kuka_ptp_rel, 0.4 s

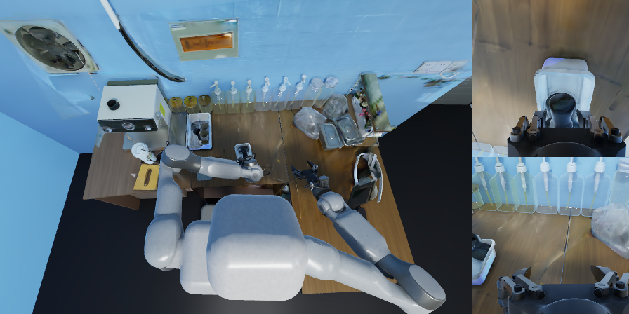R joints 35 -21 -101 128 71 -8 10, 416 -340 213, 79 21 -58, 25 -97 0, 89. L joints -13 -82 81 -93 50 23 76, 489 -56 108, 56 5 -83, -20 98 -8, 48. Camera 44 -6 1276, 35 1 -94, 1 -100 0

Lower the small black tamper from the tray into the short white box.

L: PTP_REL {A1 0.07, A2 -0.94, A3 1.17, A4 0.34, A5 0.91, A6 0.28, A7 0.67}
L: GRIP(3.2)
